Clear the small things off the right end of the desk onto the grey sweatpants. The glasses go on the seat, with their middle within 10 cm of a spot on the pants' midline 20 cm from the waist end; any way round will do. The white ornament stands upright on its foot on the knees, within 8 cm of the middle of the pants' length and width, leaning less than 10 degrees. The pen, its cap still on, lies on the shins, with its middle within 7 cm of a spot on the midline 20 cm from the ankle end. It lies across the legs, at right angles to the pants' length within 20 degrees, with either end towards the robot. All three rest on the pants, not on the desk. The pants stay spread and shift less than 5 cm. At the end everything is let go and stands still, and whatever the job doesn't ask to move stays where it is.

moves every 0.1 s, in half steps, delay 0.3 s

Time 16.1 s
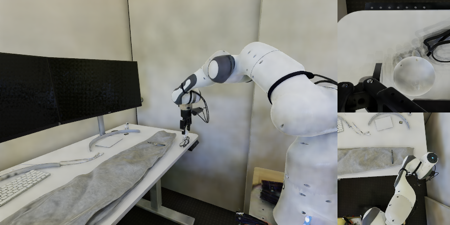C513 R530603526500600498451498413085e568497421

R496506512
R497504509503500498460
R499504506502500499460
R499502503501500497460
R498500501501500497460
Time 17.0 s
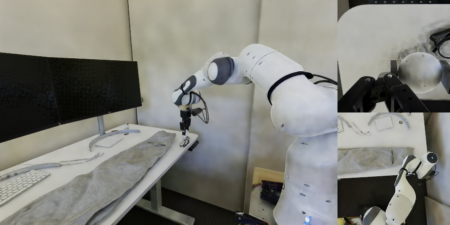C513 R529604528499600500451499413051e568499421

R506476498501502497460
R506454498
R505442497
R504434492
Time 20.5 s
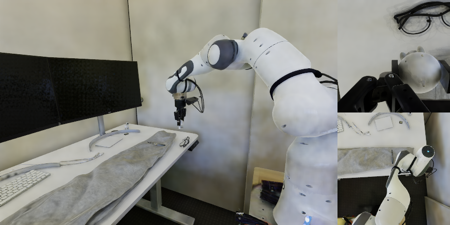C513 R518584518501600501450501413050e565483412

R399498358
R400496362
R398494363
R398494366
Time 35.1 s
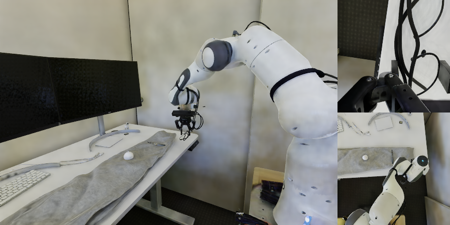C513 R527599513502600502406501534051e559481409

R407428341494478499490
R406458332494470499490
R406476332493466500490
R404488336496462501490
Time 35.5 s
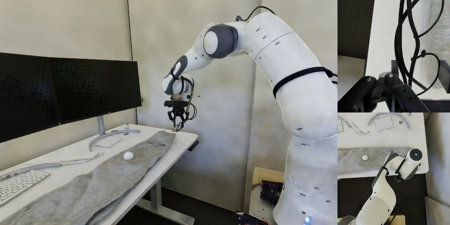C513 R514582503501600503405500531051e558472400

R404492343498460501490
R403494348498458501490
R401494350499454503490
R400492355499452503490
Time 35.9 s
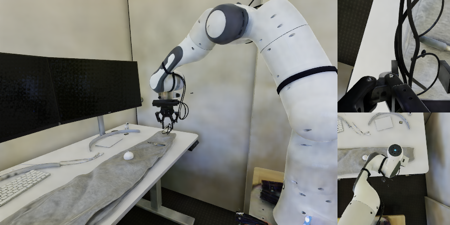C513 R496579481502600500401502514051e555464389

R399492358499450503490
R401492360499448503490
R400492362499448503490
R398494363499448503490
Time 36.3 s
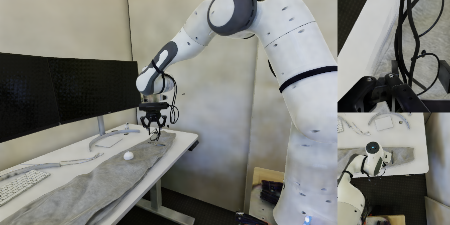C513 R479579459502600500400502492051e553461382

R398494366499446503490
R394494368499446503490
R389494372499446503490
R384496375499448503490
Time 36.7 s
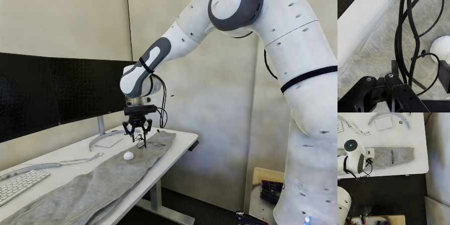C513 R462579437502600500405502468051e549461376

R381500377498450501490
R379506378497450499490
R379508378498450497490
R379508378498452497490
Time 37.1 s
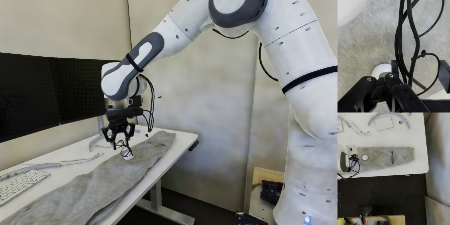C513 R445577415500600501417501445051e545462371

R377510378498454497490
R377520378498458497490
R375530379498458497490
R379554385497466495490
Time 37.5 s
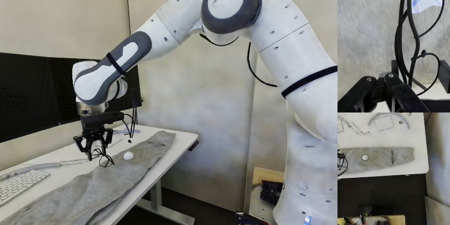C513 R428577395498600502432500427051e537468367

R385574394497472495490
R404598419497482495490
R420612440496488498490
R444612470496494498490
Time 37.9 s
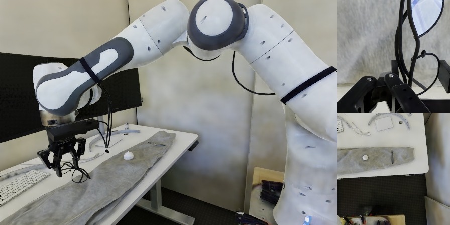C513 R411581375498600502446501416051e527479362

R462602489
R474578500
R479558504
R483538504
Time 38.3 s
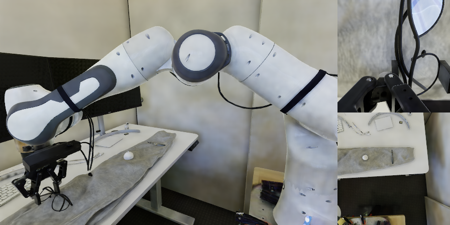C513 R402596364500600501451501413051e517495359

R485524503
R487514502
R488508500
R488504500
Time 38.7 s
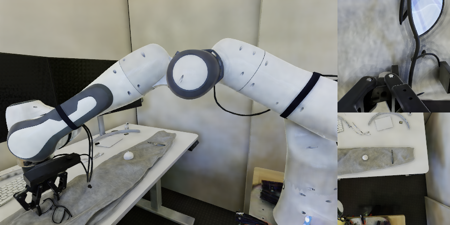C513 R401606364501600500450501413051e515503359

R490504499
R491506501501498502530
R493506500500498500530
R494506502500498500530
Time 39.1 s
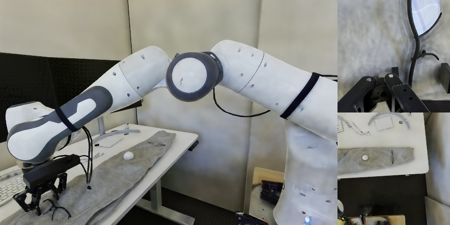C513 R400606364500600500450500413051e514505359

R497504502500498500522
R499502503500498500513
hold
hold
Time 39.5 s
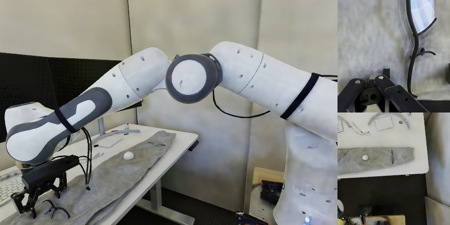C513 R399607364500600500451500413072e514506359

hold
hold
hold
R503476498
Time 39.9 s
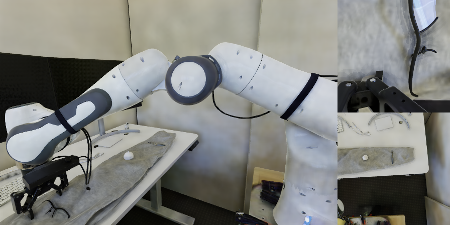C513 R399607365500600501451500413080e514506359

R503452498
R507406496
R517366493
R542334480
R566320466
R586342456496500493500
R600366451496502493500
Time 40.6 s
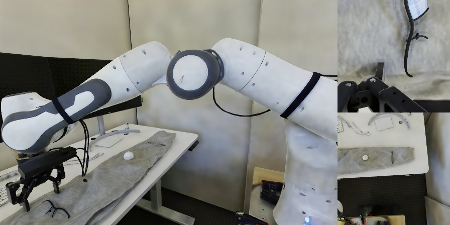C513 R397596365497600502451500413080e515501358

R597408458496502491500
R588440463497504492500
R571470473496504493500
R554490481496506493500
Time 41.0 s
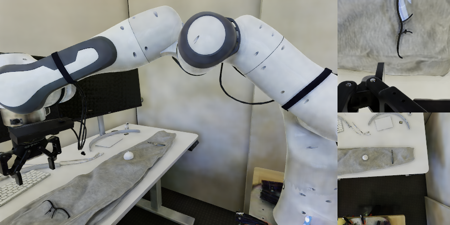C513 R401572361496600502453500412080e522485357

R541498485495506496500
R532500486495506496500
R527498487496506498500
R524496489494506499500
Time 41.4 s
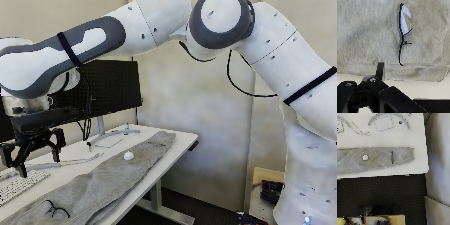C513 R407567359499600502454502411080e526477356

R522494490494504499500
R517498493
R509502496
R503506498
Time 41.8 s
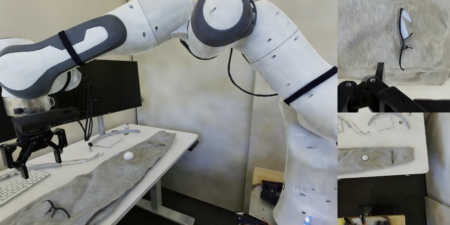C513 R409567358500600502452501412080e527476356

R498508497
R494506499
R494502499
R494500502
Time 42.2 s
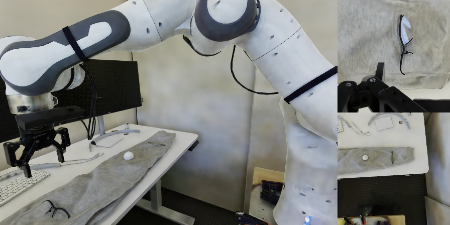C513 R412566357500600500452500413080e529474356

R494500502
R494500502
R496500501
R496500501
R496500501
R496500501
R496500501
R496500501
R496500501
R496502501
R497502499
R497504499
